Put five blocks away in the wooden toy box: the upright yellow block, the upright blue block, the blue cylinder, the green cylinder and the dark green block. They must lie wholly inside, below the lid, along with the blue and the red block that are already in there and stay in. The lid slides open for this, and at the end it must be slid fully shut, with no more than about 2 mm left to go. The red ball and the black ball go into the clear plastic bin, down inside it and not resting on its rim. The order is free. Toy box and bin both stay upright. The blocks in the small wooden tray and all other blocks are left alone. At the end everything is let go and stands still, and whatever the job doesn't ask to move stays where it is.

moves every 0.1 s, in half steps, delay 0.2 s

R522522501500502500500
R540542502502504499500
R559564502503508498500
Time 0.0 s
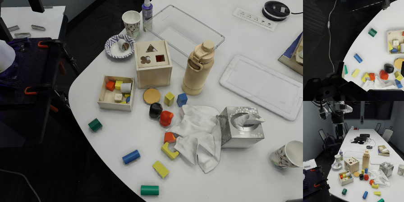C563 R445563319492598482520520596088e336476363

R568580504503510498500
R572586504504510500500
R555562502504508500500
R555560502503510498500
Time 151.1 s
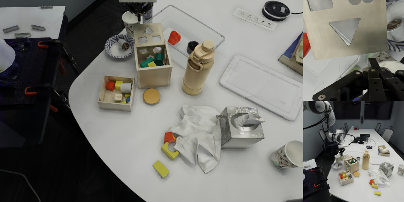C563 R486651431501600501400501499000e421504378

R494514517501482502500
R494514517501482502500
R497510515501484502500
R498504513503488501500
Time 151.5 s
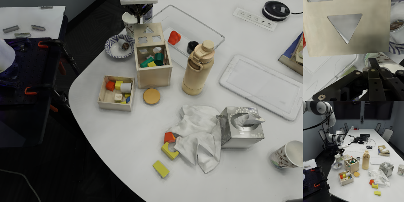C563 R485654432500600500400500492000e423506378

R500500512503492501500
R501496509503492501500
R501496509503492501500
R501496509503492501500
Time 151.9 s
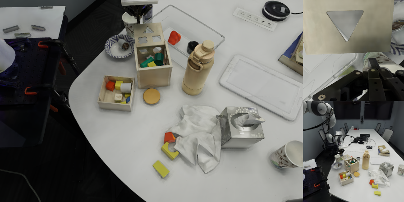C563 R484655433500600500401500489000e424507379

R498496508
R497498506
R498498504
hold
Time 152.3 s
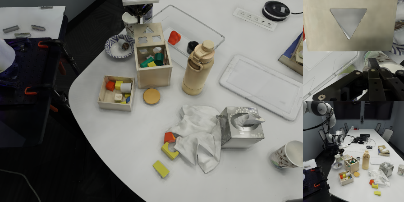C563 R485655433500600500401500486000e424507379

hold
hold
hold
hold
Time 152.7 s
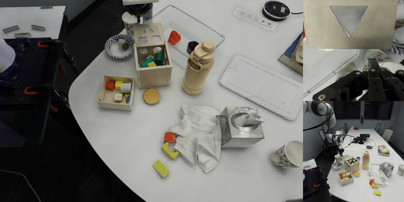C563 R485655434500600501401500485000e424507379

hold
hold
hold
hold
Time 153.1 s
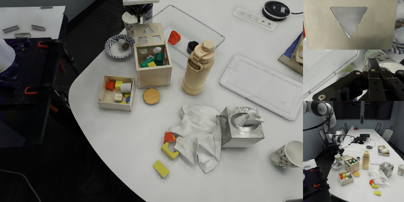C563 R485654434499600501401500486000e424507378

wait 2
R499494491
R500488484
R503488470
R503488459
R502490441
R501490427
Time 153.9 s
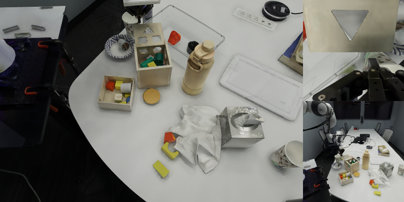C563 R486654432499600502401499486000e424507377

R502488413
R503486403
R500484426
R501484430
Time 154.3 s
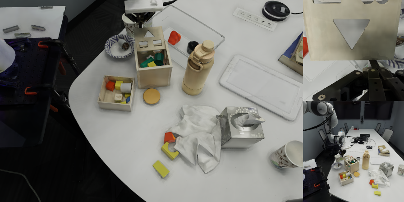C563 R487655422498600501401498486000e424506373

R500484437
R500484442
R498484457
R498484462
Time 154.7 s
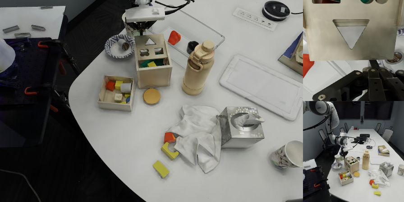C563 R489655412497600501401498486000e424505368

R498486464
R499486466
R499486466
R498486473
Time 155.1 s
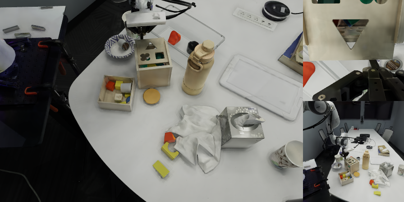C563 R489655407497600501401498486000e424504365

R497488476
R498492478
R497494476
R498496473
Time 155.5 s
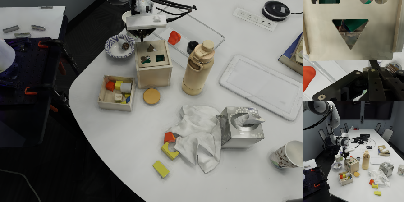C563 R489655404497600502401497486000e424504364

R498496478
R500496481
R500494484
R499494487
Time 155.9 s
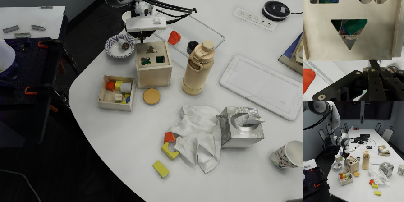C563 R489655402497600502401497486000e424504363

R500494488
R500494488
R498494489
R498492489
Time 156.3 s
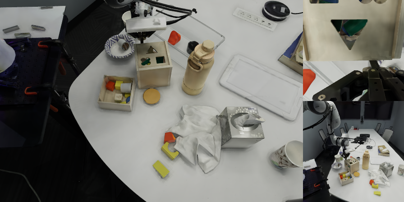C563 R489656401498600502401498486000e424504362

R499492494
R500494496
R501496497
hold
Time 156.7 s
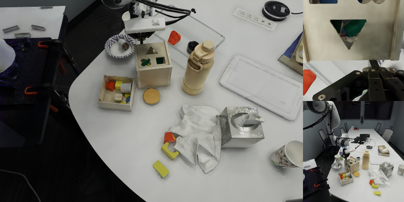C563 R489655400499600502401499486000e423503362

hold
hold
hold
hold
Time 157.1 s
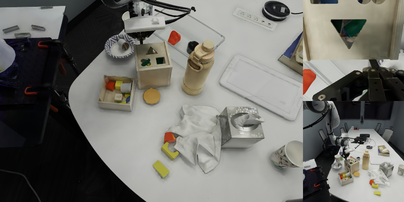C563 R489655400499600502401500485000e422503363

hold
R501492509
R499484517
R491464519
R479448524
R478420510499504503539
R476398495500504504539
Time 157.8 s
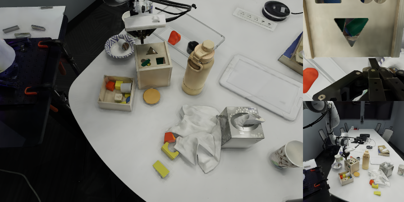C563 R490652401501600501401501485000e421501363

R481376472501504506540
R484364454501502506540
R481370456501498506540
R478382467501498506540
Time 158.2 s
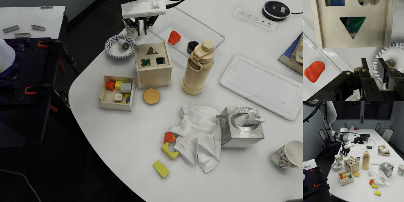C563 R491639400502600501401502487027e413494363

R481406491502496508540
R488424507502496508537
R490454515504496507528
R490478515505496509518
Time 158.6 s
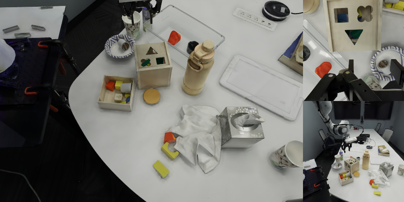C563 R491621393503600499401503488066e402485361

R490494515505496509508
R489500513507496508500
R490500515507496508500
R492500514507496508500
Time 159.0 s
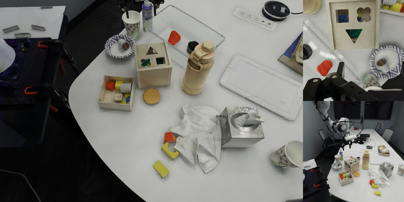C563 R491617393503600498401503488088e399483362

R494502513506498506500
R499502510503498505500
R502502508
R505502504
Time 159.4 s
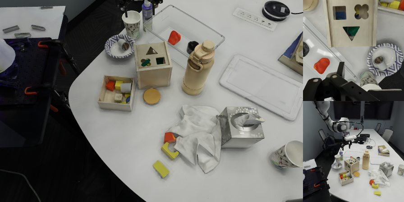C563 R490617394501600500401501487088e399483362

R505502504
R504504502
hold
hold
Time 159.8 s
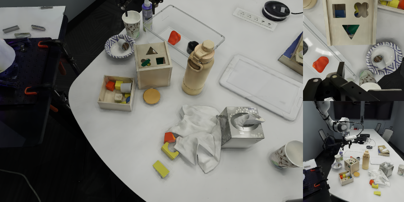C563 R490617395499600501401499486088e399483361

hold
hold
hold
hold
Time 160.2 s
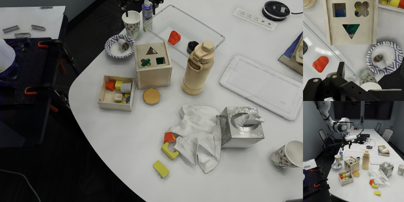C563 R490617395499600501401499486088e400484361

hold
hold
hold
hold
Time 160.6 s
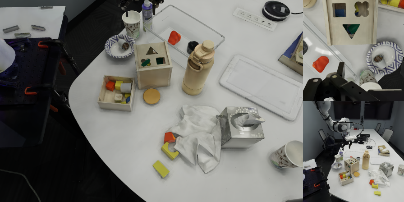C563 R490617395499600501401499486088e400484361

hold
hold
hold
hold
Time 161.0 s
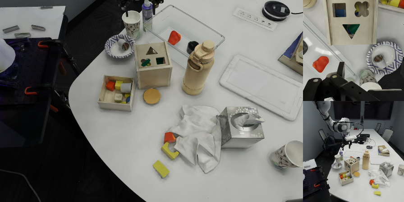C563 R490617395499600501401499486088e400484361

hold
hold
hold
hold
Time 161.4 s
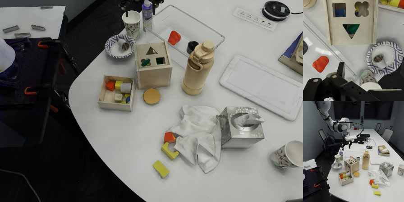C563 R490617395499600501401499486088e400484361

done
